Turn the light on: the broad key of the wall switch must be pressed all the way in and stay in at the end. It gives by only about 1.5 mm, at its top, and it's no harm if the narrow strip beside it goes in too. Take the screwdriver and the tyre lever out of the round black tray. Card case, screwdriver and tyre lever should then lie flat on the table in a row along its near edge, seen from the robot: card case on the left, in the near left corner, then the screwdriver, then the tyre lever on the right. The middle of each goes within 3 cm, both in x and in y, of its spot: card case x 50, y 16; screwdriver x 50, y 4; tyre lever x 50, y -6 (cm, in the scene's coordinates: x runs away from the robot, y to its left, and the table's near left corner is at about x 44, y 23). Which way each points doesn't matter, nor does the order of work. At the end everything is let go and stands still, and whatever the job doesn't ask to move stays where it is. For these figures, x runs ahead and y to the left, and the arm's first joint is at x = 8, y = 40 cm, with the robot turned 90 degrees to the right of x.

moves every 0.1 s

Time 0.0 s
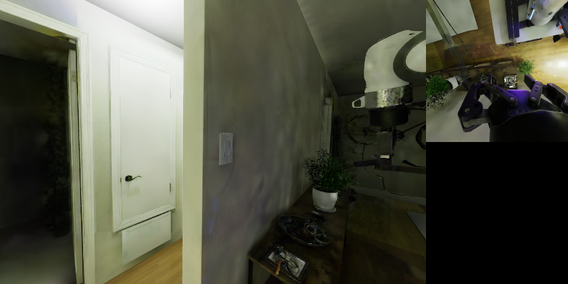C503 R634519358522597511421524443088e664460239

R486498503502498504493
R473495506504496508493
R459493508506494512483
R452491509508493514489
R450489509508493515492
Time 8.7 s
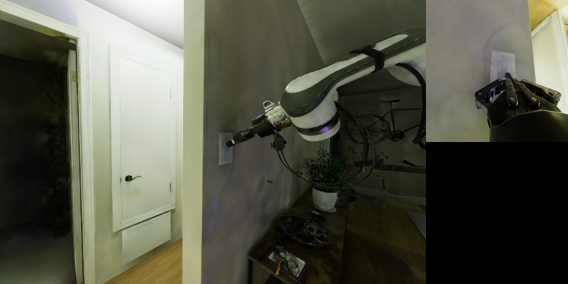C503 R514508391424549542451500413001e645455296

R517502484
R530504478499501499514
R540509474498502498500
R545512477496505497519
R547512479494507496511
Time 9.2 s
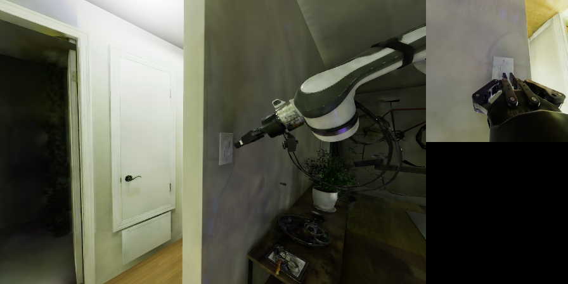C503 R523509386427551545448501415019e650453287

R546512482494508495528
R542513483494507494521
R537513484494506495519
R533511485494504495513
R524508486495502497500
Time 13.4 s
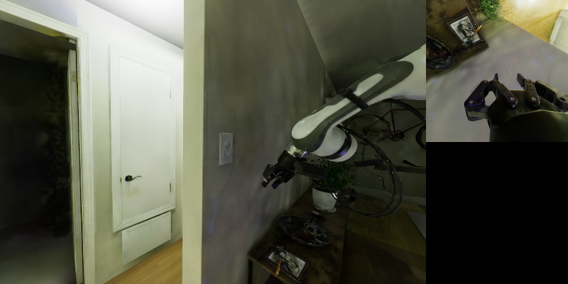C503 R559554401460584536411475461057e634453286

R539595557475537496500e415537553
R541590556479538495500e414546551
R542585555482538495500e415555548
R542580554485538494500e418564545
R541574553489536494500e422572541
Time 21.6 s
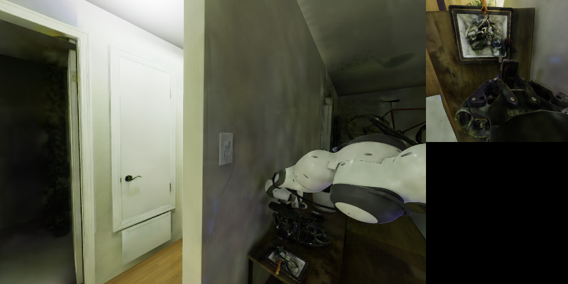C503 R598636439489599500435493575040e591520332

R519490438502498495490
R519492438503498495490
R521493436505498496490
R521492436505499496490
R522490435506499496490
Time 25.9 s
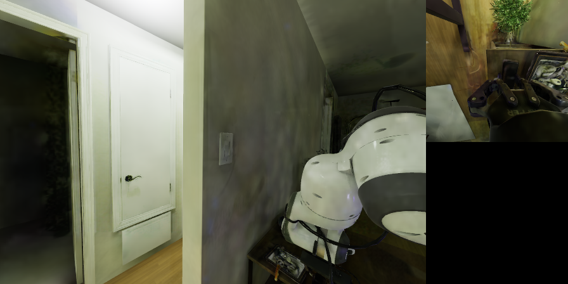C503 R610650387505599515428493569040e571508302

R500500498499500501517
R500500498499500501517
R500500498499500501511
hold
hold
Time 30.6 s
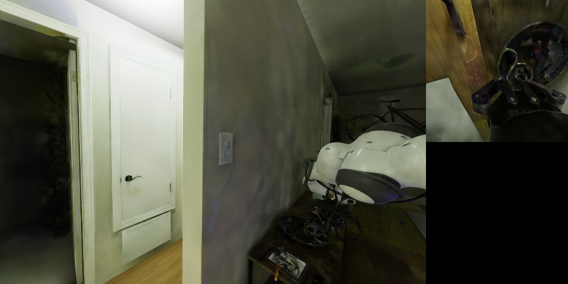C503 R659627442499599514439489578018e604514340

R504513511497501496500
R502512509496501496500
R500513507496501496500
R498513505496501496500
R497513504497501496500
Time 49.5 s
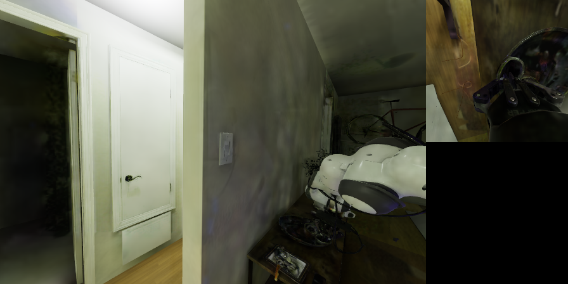C503 R655643441484598512432480571011e610523345

R497502499505501507500
R497505501504501504500
R496505502503501502500
R496505502503501502500
R497505502502501502500
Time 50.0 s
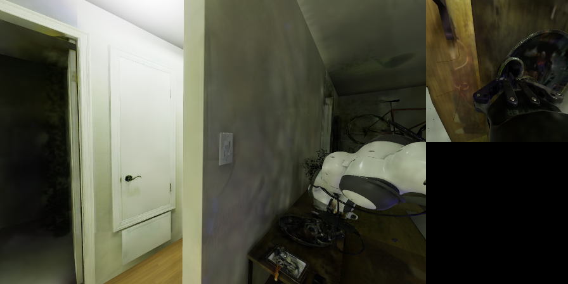C503 R655643441481597514433476570011e612521345

R497505502502502502500
R497505501502502501500
R497505501502502501500
R498504501
R500503500
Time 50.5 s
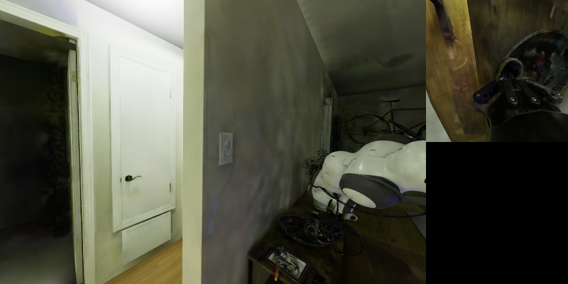C503 R654644441480597516434475571011e612520345

R501502499
R502502499
R502502499
R502502499
R502502499
R502502499
R502502499
R502502499
R502502499
R503502498
R504502497
R504502497
R504502496
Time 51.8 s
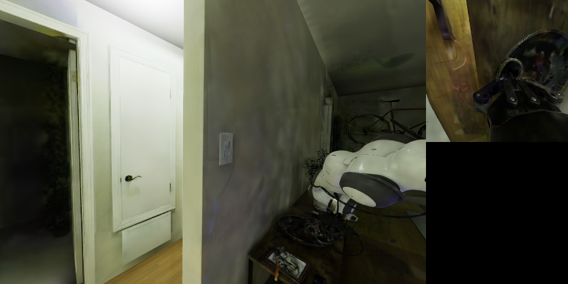C503 R654644441479596517434474571011e613520345

R504504496
R504505497
R504507497
R504509497
R504509497
R504509497
R504509497
R504509496
R504509496
R504509496
R504508496
R504508496
R504508496
R504508496
R504508496
R504508496
R504508496
R504501496
R503494495
R503486494499499498500
R503477493499498497500
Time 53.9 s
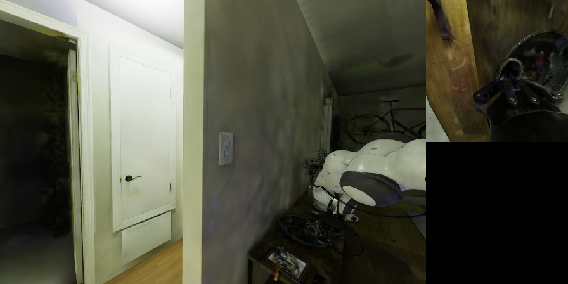C503 R654644441479596517435473571011e612519345

R500468492499495495500
R497460493499493494500
R492464496499487494500
R488471499500482496500
R485479500499478497540
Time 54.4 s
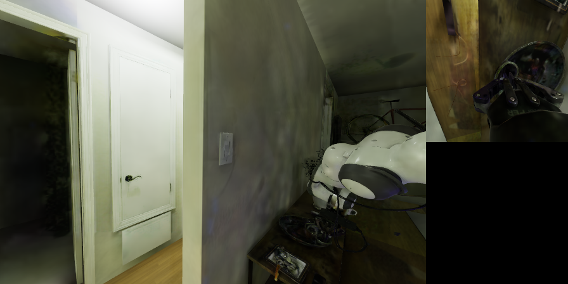C503 R652638438482597515426477564011e609514343

R485485500499476497540
R484487500498475498540
R482487502498474498540
R480487505499473498537
R480486507499474499529
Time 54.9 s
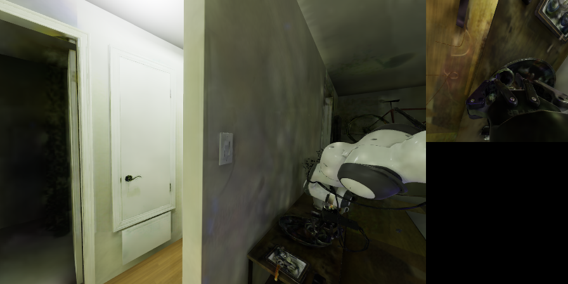C503 R647637436482598508409480536053e608513342

R484487508499481499520
R486487508499483499512
R487488508499485499500
R486488508499484499500
R488488509499487499500
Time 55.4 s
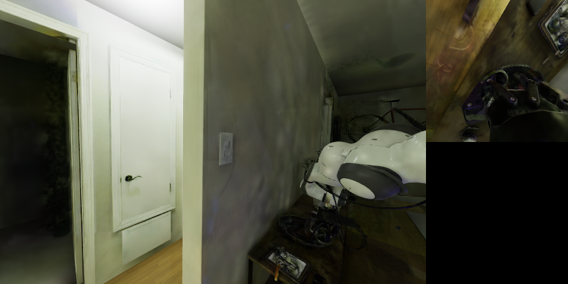C503 R643637435482598504403481517069e607513341

R488488509498487499500
R488489508498486499500
R490489508499489499500
R493490509499493499500
R495490509499496499500
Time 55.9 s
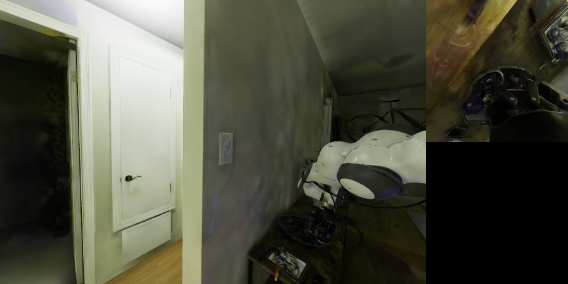C503 R640637435482598502402482505069e607513341

R497489509
R497489509
R497489509
R498490508
R500492506
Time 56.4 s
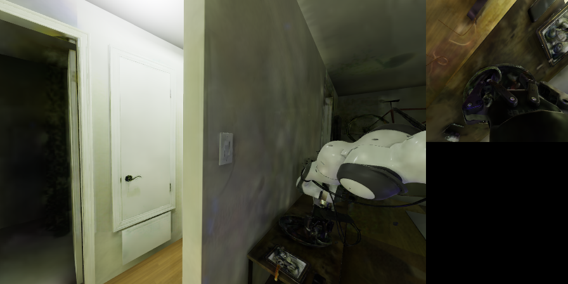C503 R639635437482598501402482502069e607513341

R502496503
R502500501
R502502500
R501503500
R501503500
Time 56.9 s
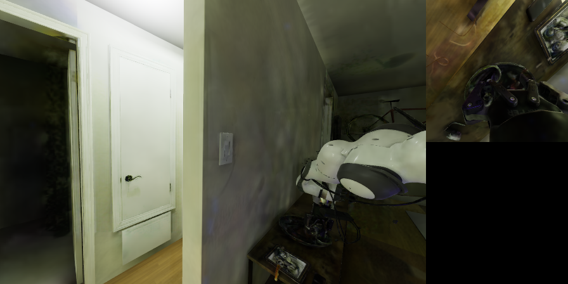C503 R639634437482598500402482503069e607513341

R501503500
R501502500
hold
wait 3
R499508501
R498516501
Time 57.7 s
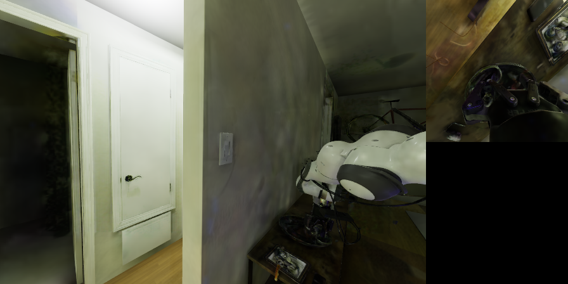C503 R640635437483599500402483503069e607514342

R498516501
R495518502
R493518503
R491517504
R491516505502501502500
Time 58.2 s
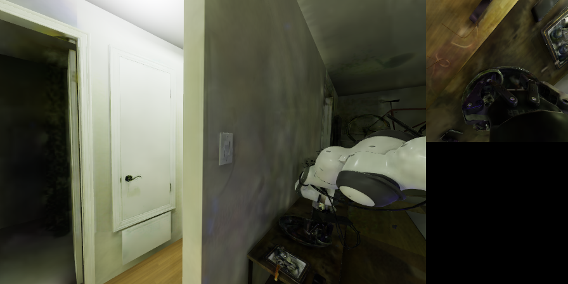C503 R639640436484599497401484503069e607518342

R492512506503501502500
R494510507503502502500
R495509507503502502500
R496509507504502502500
R496510507504501502500
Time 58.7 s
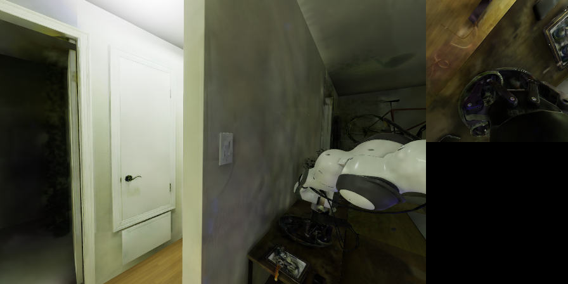C503 R638643436484599497401484503069e607520343

R497510507504501502500
R497511507504501502500
R497510506504501502500
R497509505503501502500
R498508504503501502500
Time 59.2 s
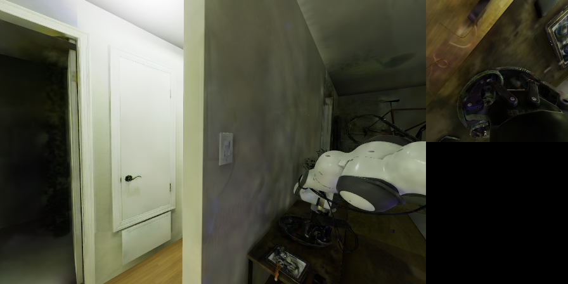C503 R638644437484599497401484503069e607521343

R498507503503501502500
R498507503503501502500
R497507503503501502500
R498506502
R498505500
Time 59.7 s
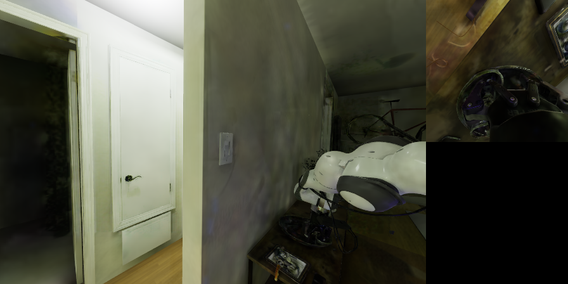C503 R638645438483598499402483504069e608521343

R498505499
R498504499
R498504499
R498504499
R498504499
R498504499
R498504499
R498504499
R498504499
R501503501
R504501502
R506500504501500500500
R509499505
R510499506
R509498507
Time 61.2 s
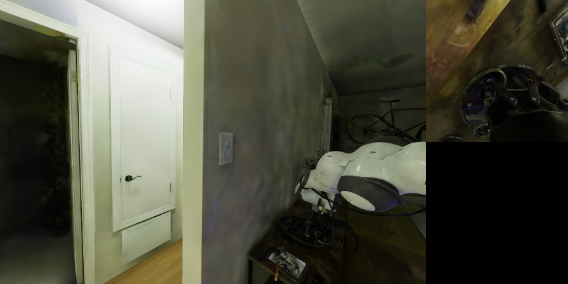C503 R640645438482598499402482505069e609522344

R508497506
R506496506
R503493505
R501491504
R496491500
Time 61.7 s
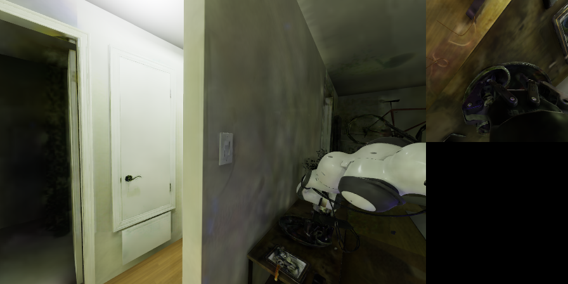C503 R642645440482598500402482506069e611522345

R492491497
R488491494
R485492492
R488492492
R490493491
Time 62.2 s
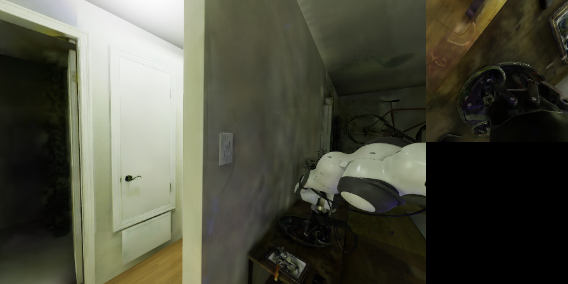C503 R639645440482598500402482504069e609522344

R492495490
R494498490
R494500491
R494503491
R494505491
R494505491
R494505491
R494505491
R494505491
R494505491
R494505491
R494505491
R494505491
R494505491
R494505491
R494505491
R494505491
R494505491
R494502491
R495499490
R495495490
R495492490
R495492490
R495492490
R495492490
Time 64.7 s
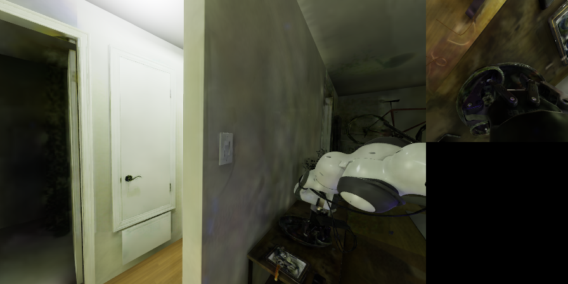C503 R638645439483598500402483504069e609522344

R495492490
R496493491
R499493495
R502493498
R502495500
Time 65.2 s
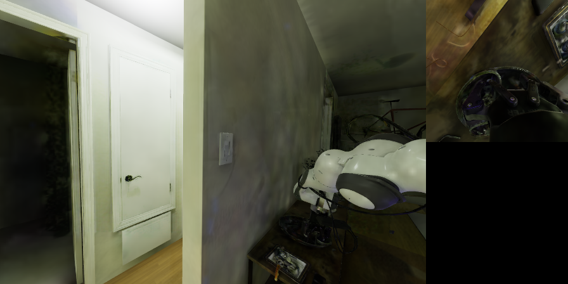C503 R636644437483598500402483505069e607519343

R502497501
R502499502
R502501501
R502502501
R502502501
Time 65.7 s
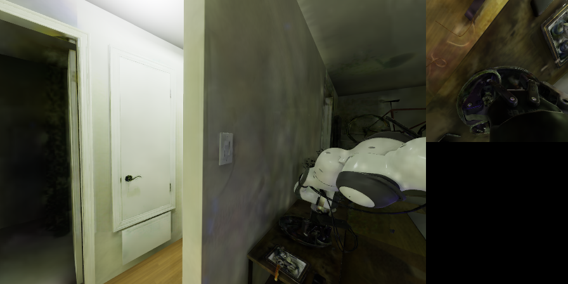C503 R637643437482598500402482504069e607519342

R502502501
R502502501
R501502501
R501502501
R501502501
R501502501
R501504501
R501507501
R500508502500501500500
R499509503
R498509504
R498511503
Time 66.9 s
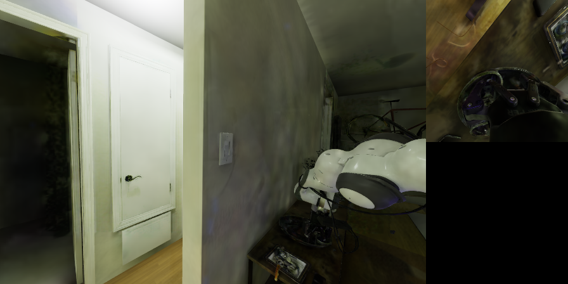C503 R637644436483599500402483504069e607519343

R498511503
R498510503
R498510502
R498509502
R498509502
R498509501
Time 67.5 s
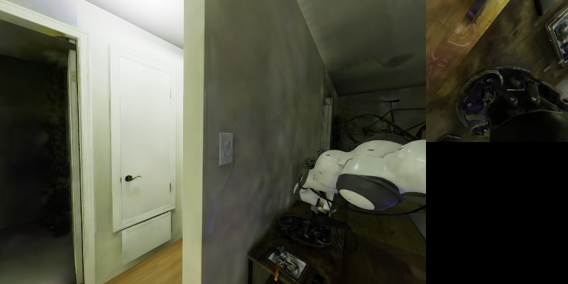C503 R637645437483599500402483504069e607520343

R498509501
R498508500
R499506499
R499506498
R499506498
R499506498
R499506498
R499506498
R499506498
R499506498
R499506498
R499506498
R501504500
R504502502
R506501503
R508500505
R509500505
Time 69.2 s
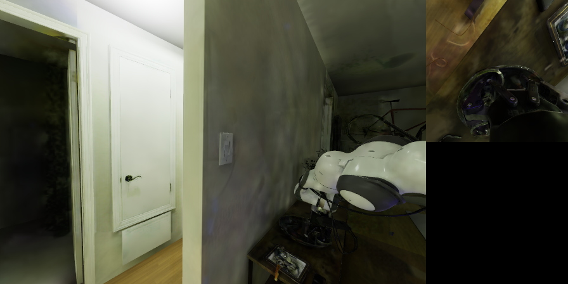C503 R638645438482598501402482505069e608521343

R509500505
R508499504
R506499504
R505498504
R504497504
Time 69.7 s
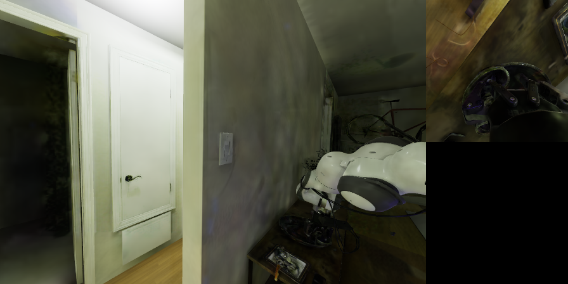C503 R641645439483598502402482506069e610522344

R504496504
R504496504
R503494503
R502492502
R501492501
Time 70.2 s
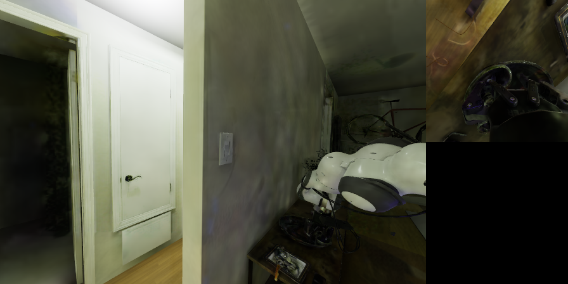C503 R642646440482598502402482506069e611522345

R500492500
R500492500
R500492500
R500492500
R500492500
R500492500
R500492501
R500493501
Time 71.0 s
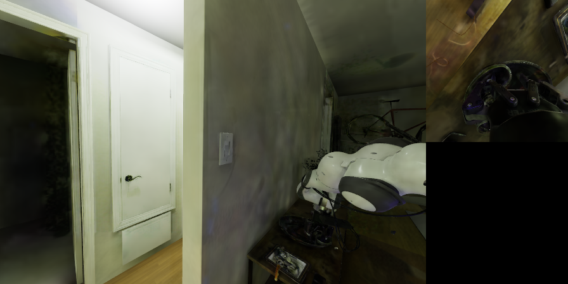C503 R642645440482598500402482505069e611522345

R500494501
R499496500
R499497499
R499498499
R499498499
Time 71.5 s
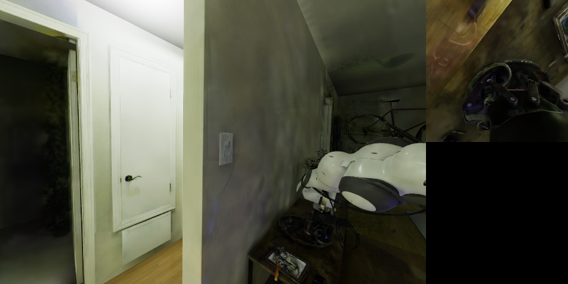C503 R643644441483598500402483505069e611522345

R498498499
R499498499
R499499499
hold
R500500498
R500501498
R500501498
R495501495500499501500
R491500492500498501500
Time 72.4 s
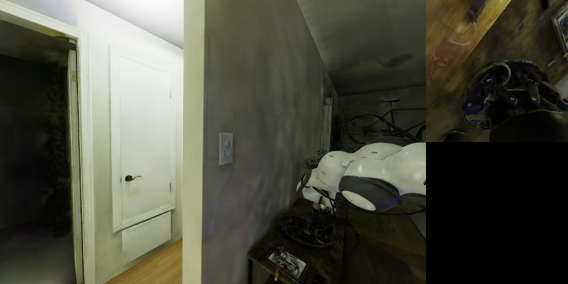C503 R642643441482598500402482505069e611522345

R489500491500497502500
R488500491501496502500
R488500492501496502500
R490500493501496502500
R490501493501496501500
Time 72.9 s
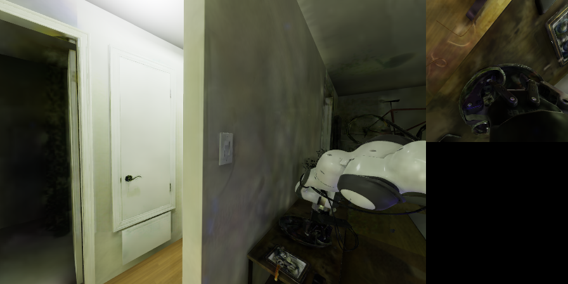C503 R639644438482598499402482503069e609520344

R491501494502496501500
R492501494502497501500
R494501496502497501500
R497500499502498501500
R498500500502498501500
